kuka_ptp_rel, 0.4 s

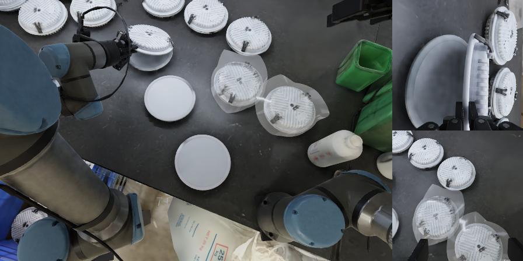R joints -72 -54 -110 -78 84 15, 377 -351 437, 50 3 -87, 4 -100 -2, 87. L joints -77 -111 -131 10 54 -54, 602 147 114, 64 -45 -62, 51 -36 78, 9. Camera 60 -9 757, 32 -6 -95, -8 -100 4

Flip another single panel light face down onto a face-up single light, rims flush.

R: GRIP(87.5)
L: PTP_REL {A1 -0.08, A2 -3.14, A3 -0.92, A4 -0.30, A5 2.87, A6 2.22}
L: GRIP(0.2)
